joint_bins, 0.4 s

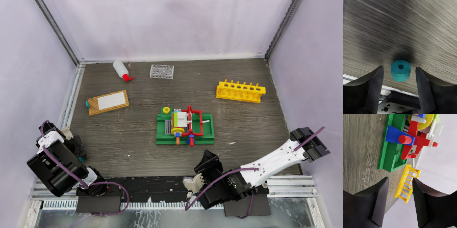R joints 112 54 26 -51 59 -13, 97 -149 123, 75 43 -51, 44 26 86, 40. L joints 44 75 33 -40 2 14, 127 429 22, 13 8 -99, 49 -87 0, 54. Camera -171 -29 950, 50 2 -87, -1 -100 -3

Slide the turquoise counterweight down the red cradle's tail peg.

128 128 128 128 128 128 118 128 128 128 128 128 128 158
